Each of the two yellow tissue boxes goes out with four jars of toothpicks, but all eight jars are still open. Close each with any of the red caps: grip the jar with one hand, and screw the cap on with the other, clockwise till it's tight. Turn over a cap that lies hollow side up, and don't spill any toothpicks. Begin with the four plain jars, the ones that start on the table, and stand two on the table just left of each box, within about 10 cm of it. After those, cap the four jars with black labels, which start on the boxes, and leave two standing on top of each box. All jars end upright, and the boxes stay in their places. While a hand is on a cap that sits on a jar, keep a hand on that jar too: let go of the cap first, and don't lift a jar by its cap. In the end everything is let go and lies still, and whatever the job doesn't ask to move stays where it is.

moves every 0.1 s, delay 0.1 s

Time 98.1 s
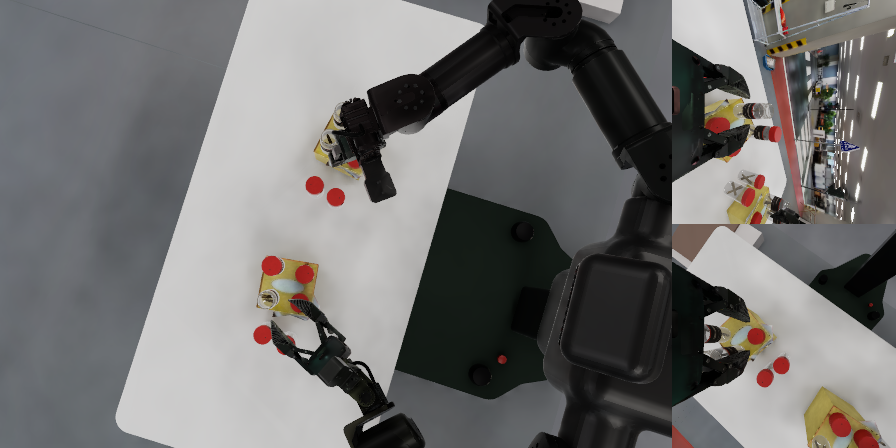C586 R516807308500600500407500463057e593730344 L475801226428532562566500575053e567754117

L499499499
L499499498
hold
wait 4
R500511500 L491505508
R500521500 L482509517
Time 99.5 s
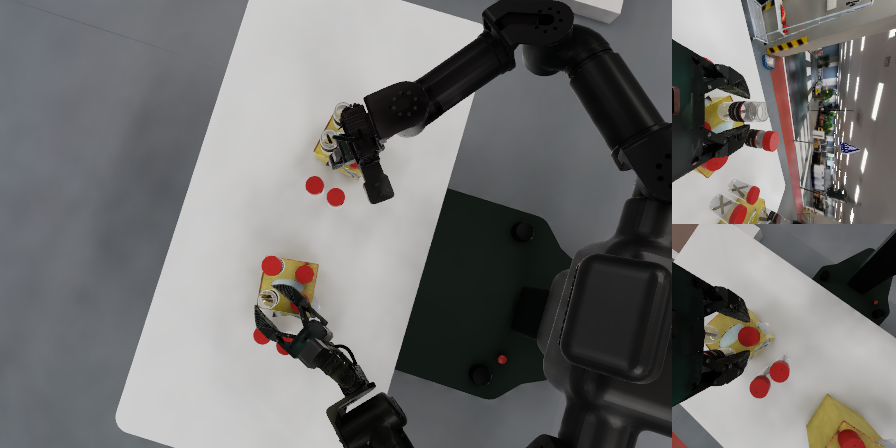C586 R516817309500600500407500464057e593733343 L465806234428532562565500576053e562762127

R500504499500500500481 L498502503499500500470
R500503499500499500485 L500502501500500500477
R500502500500500500494 L500501500500500500487
R500494498500500501500 L500501500500500500487
R500486497499499501500 L501501501500500500487
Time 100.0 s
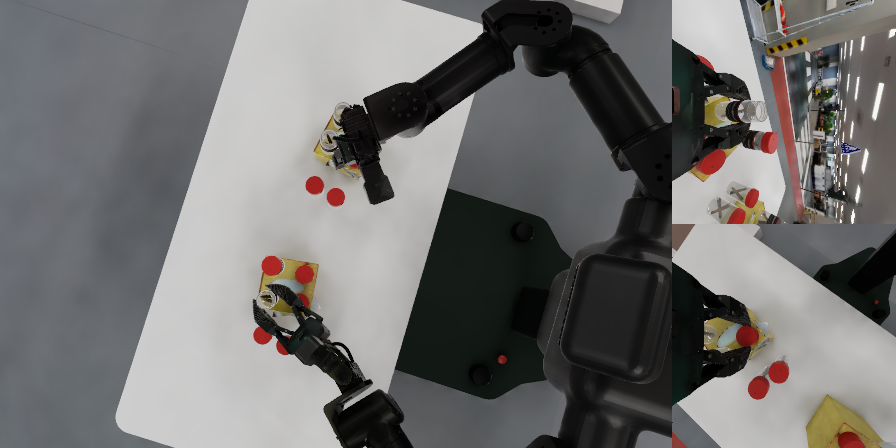C586 R516818308500600500407500464042e594733343 L464806235428532561565500576038e562763128

R501483487496496505500 L502493501499500500490
R500483480494494509506 L504485501498500501490
R504488472492492511500 L512480502494500505490
R505492468490491512500 L520479503491500508490
R506494468490491513500 L530484507489501509490
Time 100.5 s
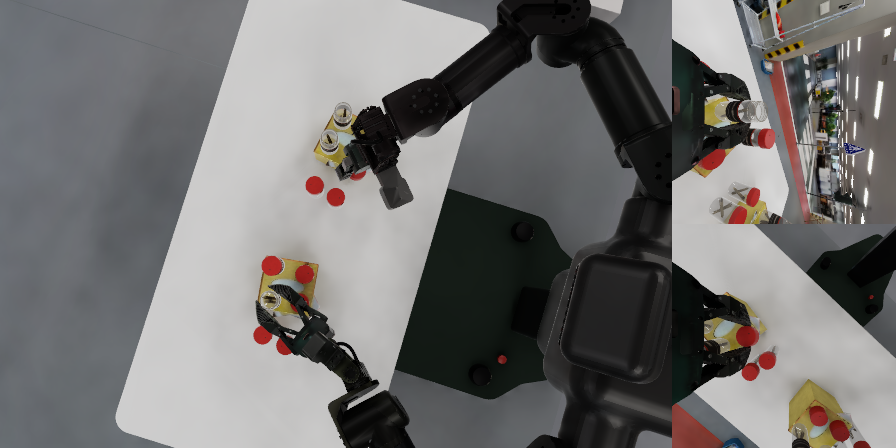C586 R516811299486598489412483456042e600732346 L467801235426533558564508577038e561761126

R506494469490491513500 L534488507487500510490e505501497
R506493468491491512500 L536490508486500511490e505504500
R505493469491491512500e519507504 L536489509487501511490
R506493468491491513500e519508503 L535493509487501510490
R506494470490492512500 L532496508487500510490
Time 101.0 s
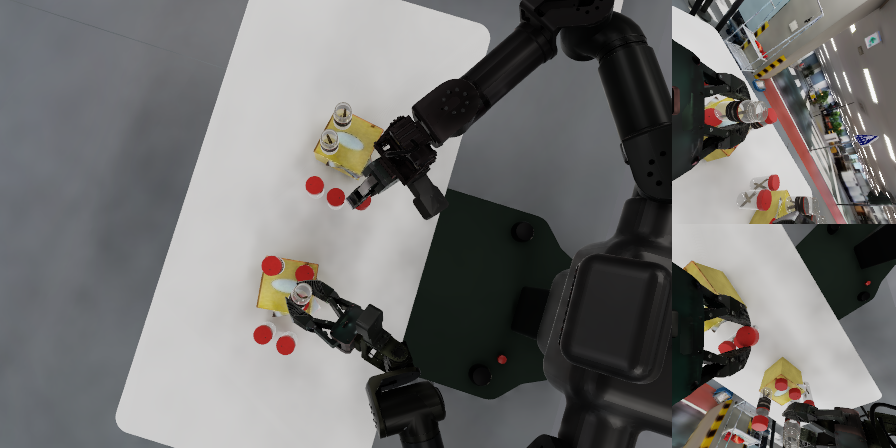C586 R518807282466589468428454448042e610733350 L483796236419532549558540571038e563761126

R506494468490491512500 L529507508487500511490
R505494470491491513500 L527517507487501511490
R507494469491491512500 L526526506486501509490
R507496470491491511500 L523527505486500509490
R505499482495495506500 L514517504492500506490
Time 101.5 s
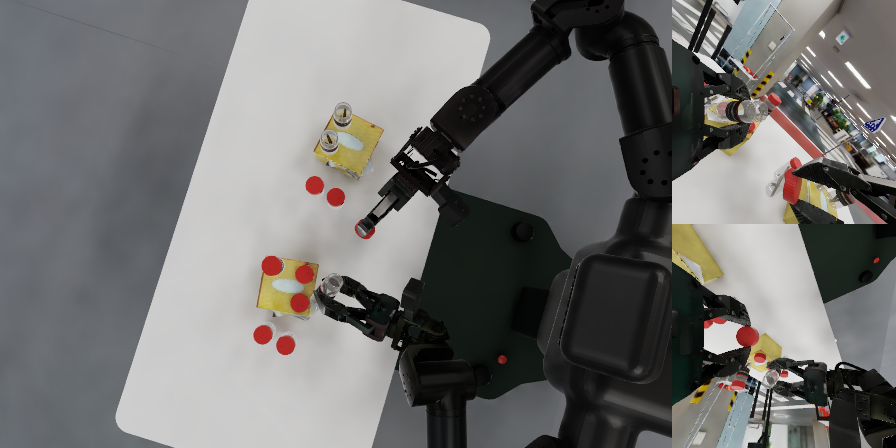C586 R520803266454571447451429449042e617735351 L496803239412526541546567558038e564767132

R504500486496496505500 L513515503493500505490
R503497482495495508500 L511514501492499507490
R505499483495495506500 L514517504492500505490
R504500488497496504500 L509511502494500503490
R500501490498498503500 L507506503496500503490e507507507
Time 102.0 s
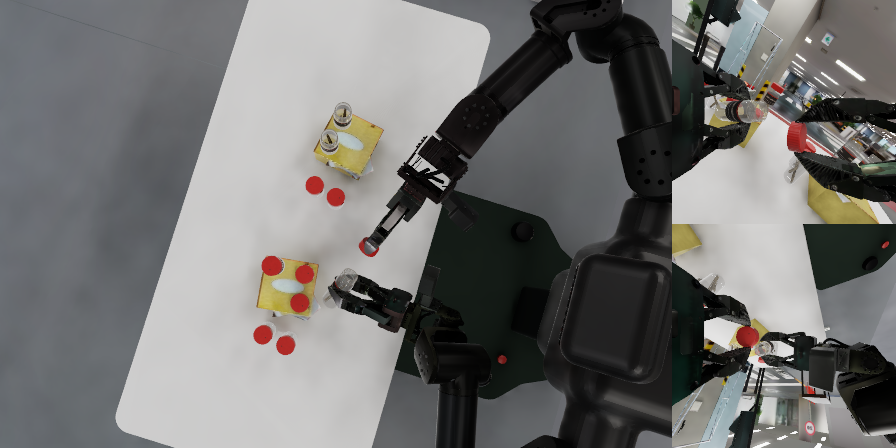C586 R522801257451560437464420452042e618737350 L502811240410522537539579548038e566772139

R500502489498498503500 L506503504497500503490e507507507
R500503490498498502500 L509506503497500501490
R500503492498498502500 L506504503497500502490
R500502492498498502500e500509496 L506504503498500502490
R501502495e501507497 L504503502
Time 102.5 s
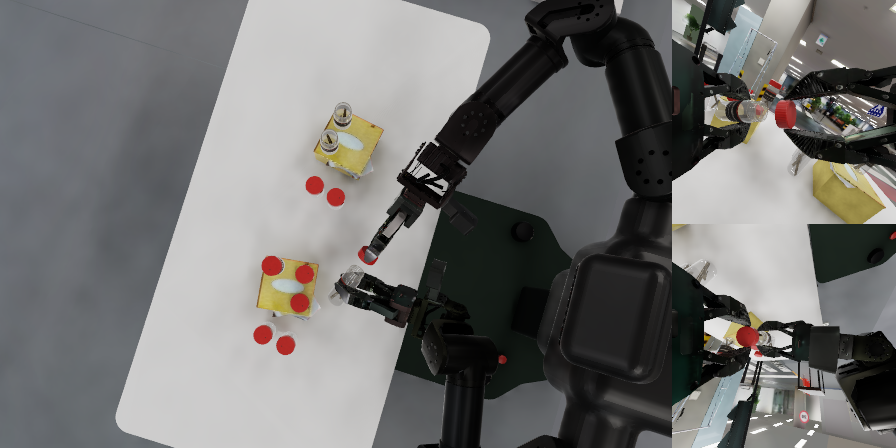C586 R521801253450555433470416454042e617740349 L506813241409520535535583543038e568775142

R498502496 L503499502
R496503496 L503497504499500501490
R497503497 L503497504
R499502499 L502498502
L500498500
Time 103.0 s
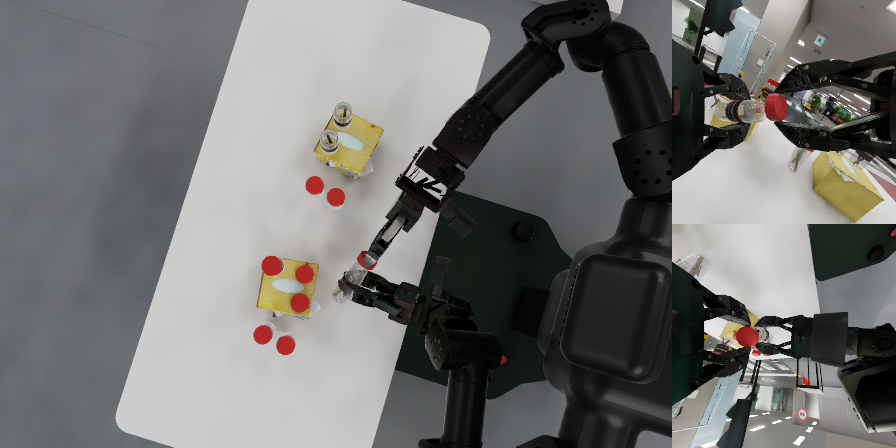C586 R521802251450554432471416455042e616742348 L507813242408520535534584542038e568776144

hold
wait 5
R497505497
R495508494
R497508494
R498506495
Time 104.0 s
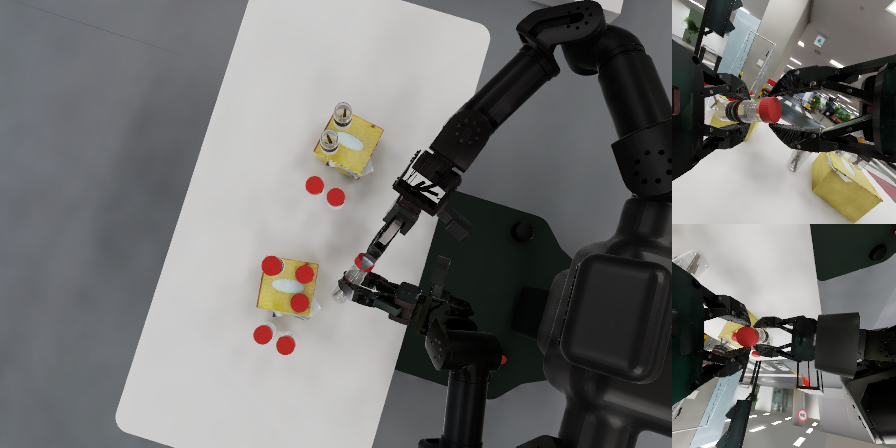C586 R519804249450554432471416454042e614744347 L507812242408519535534584542038e568776144

R497505495
R498503496
R499503497
R498503497
R499502498488513484500 L500500501
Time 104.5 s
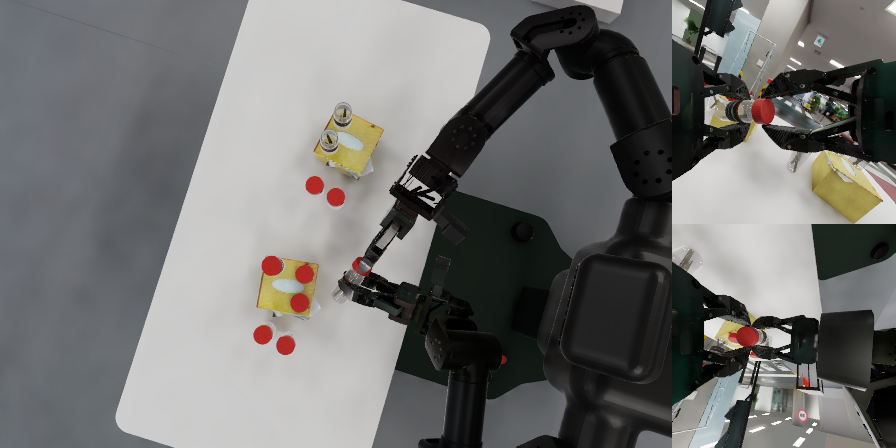C586 R518806247450554432471416454042e613746345 L507812242408519535534584542038e568776144

R500501499476526468500 L501499502
R501501500473529464500 L501499502
R501500500473529464500 L501499502
R501499500473529463500e512518491 L501499501
R500499500473529463500e511521489 L501498502
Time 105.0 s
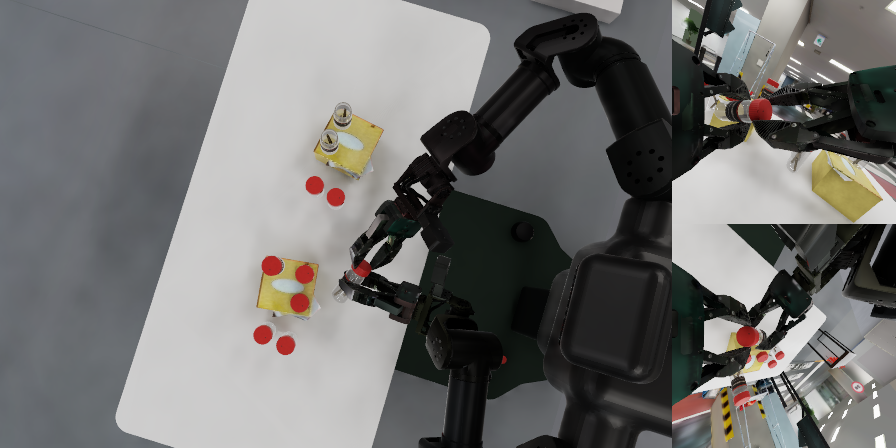C586 R518807247450554432418444516042e616751343 L507812243408520535534584542038e568776144

R500498500473530464500 L500498502
R499498500473530464500 L500498501
R499498500473529464500 L499498501
R499498501473530464500
R498498501484517480500 L498499499
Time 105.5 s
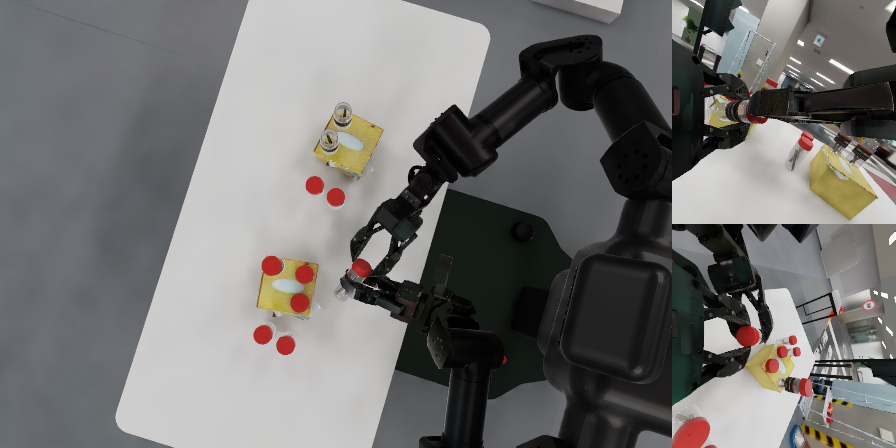C586 R518807246450554433433526570042e619761336 L508812244409520536534584542038e568777144

R498498501496504496500e503509492 L498500499
Re501504496
hold
hold
hold
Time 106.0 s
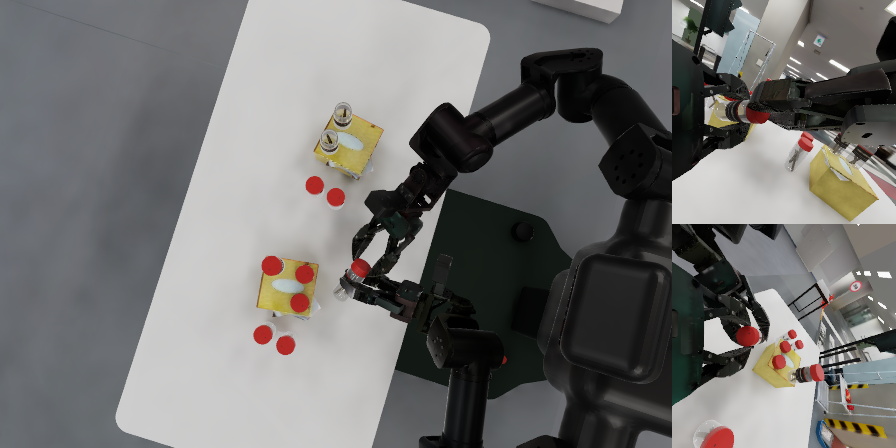C586 R518807246450554432444539573042e621766331 L508812244409519536534584542038e568777145

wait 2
R500499500491509488500 L500500500
R500499500482519475500
R499500500479523472500
R499500500478523472500
R500501500487513484500
R500501500497503497500
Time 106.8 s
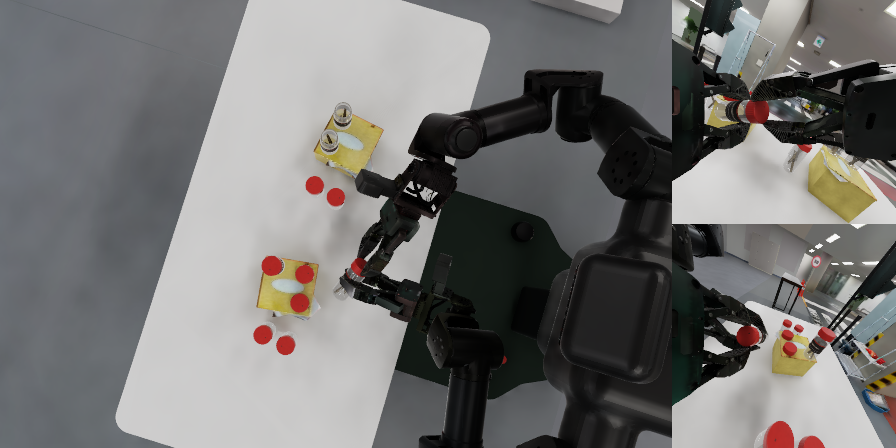C586 R518806246450554433491574567042e623772324 L508811244408519536534584543038e568777145

hold
hold
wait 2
R500500500491509487500
R500500500482519475500
R499501500478523472500
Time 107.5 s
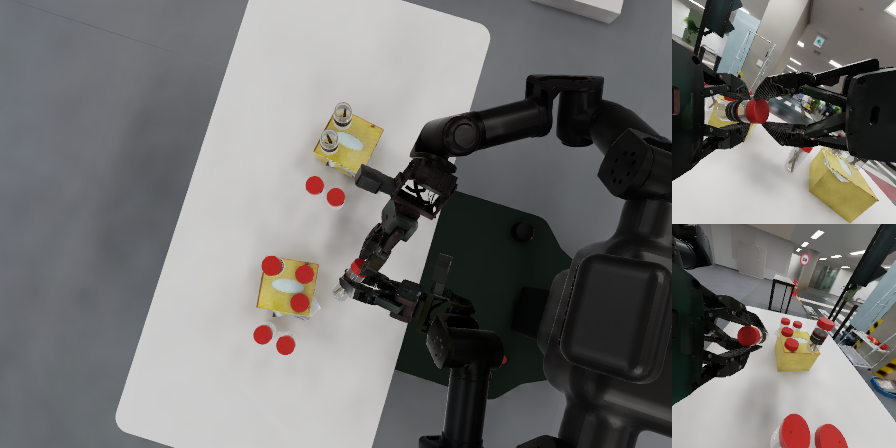C586 R518806247450555433509580559042e624774322 L508811244408519535534584542038e568777145

R500502499478523472500
R501502499488513484500
R501501499497503496500 L502499501
L502498502
L501499501
